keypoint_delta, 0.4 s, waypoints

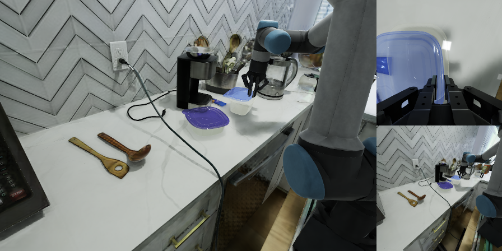R 319 365 877, 0 100 0, 83 0 -56, 11. Camera 477, 3 54 84, 100 -5 0

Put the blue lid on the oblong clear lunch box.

R514507505510501494492501507
